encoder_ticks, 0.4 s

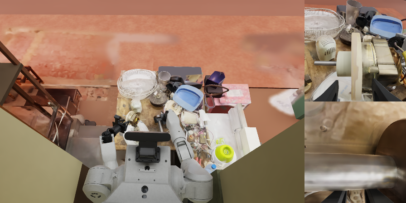R joints -27 -2 20 41 69 12 59, 634 -83 16, 8 28 -96, 94 29 17, 22. L joints -18 -2 14 -124 -8 44 47, 477 202 354, 76 -48 -44, -43 -88 22, 44. Camera -106 -38 1623, 51 3 -86, 2 -100 -2
1740,2025,2273,2518,2830,2189,2715,22,1842,2025,2206,637,1956,2549,2578,44

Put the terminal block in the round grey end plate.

1737,2025,2271,2513,2828,2189,2714,17,1842,2025,2206,637,1956,2549,2578,44
